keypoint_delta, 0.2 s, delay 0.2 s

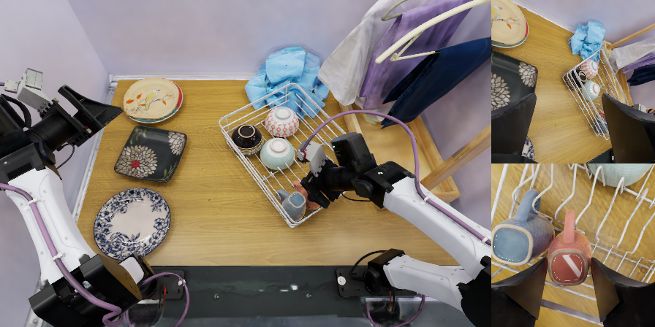R 190 743 343, -49 79 36, 54 -5 84, 54. L -314 527 422, 38 26 89, 72 -69 -10, 86. Camera 853, 0 87 49, 100 0 0

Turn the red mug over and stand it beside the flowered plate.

R501487500520497532476502464 L506500502510497494511511495
